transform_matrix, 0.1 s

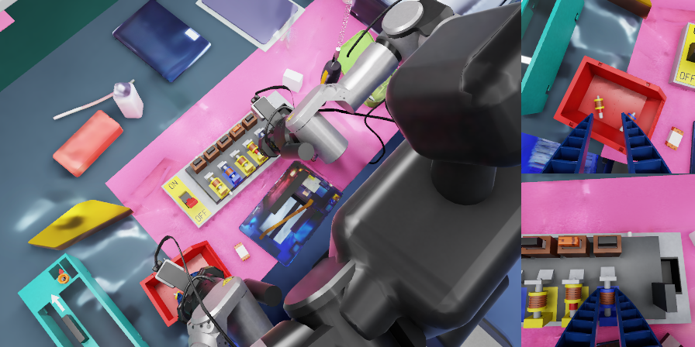R 376 -57 69, 49 -3 -87, -6 -100 0, 18. L 242 340 128, 50 15 -85, 28 -96 0, 35. Camera 62 298 1150, 23 -24 -94, -73 -69 0
right matrix: 0.868 -0.056 0.494 0.376 -0.048 -0.998 -0.029 -0.057 0.495 0.002 -0.869 0.069; gripper: 0.018
left matrix: 0.818 0.277 0.504 0.242 0.235 -0.961 0.148 0.340 0.525 -0.002 -0.851 0.128; gripper: 0.035

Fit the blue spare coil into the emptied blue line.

right matrix: 0.868 -0.058 0.494 0.374 -0.049 -0.998 -0.030 -0.058 0.495 0.002 -0.869 0.068; gripper: 0.000
left matrix: 0.818 0.277 0.504 0.242 0.235 -0.961 0.147 0.340 0.525 -0.002 -0.851 0.128; gripper: 0.036
